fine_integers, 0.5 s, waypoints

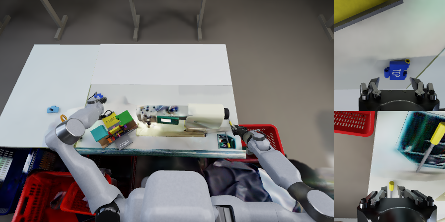R 507 -435 26, 66 14 -73, -21 98 0, 22. L 699 514 46, 65 30 -70, -29 95 14, 69. Camera 59 -20 1171, 43 3 -90, 2 -100 -2
50662,-43524,2642,-2487,23839,1022,2151,69869,51359,4581,-2780,23548,3042,6864

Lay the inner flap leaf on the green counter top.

50664,-43535,2628,-2476,23847,999,2199,70292,51594,3827,-2791,23562,3039,6983
